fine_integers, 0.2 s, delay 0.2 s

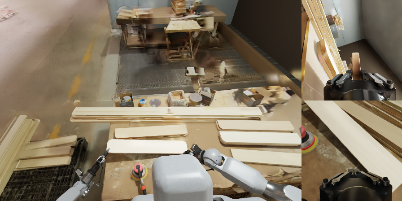R 380 -153 106, 43 51 -75, 76 -65 -1, 0. L 476 334 106, 79 -59 17, -30 -14 94, 19. Camera -99 48 1164, 70 -4 -71, -8 -100 -2
38031,-15294,10637,-24387,-11169,-9246,0,47607,33364,10574,14083,4612,10161,1917

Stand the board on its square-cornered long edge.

36702,-13642,11435,-24138,-11555,-9232,6960,47503,30688,11397,13814,3194,10125,0
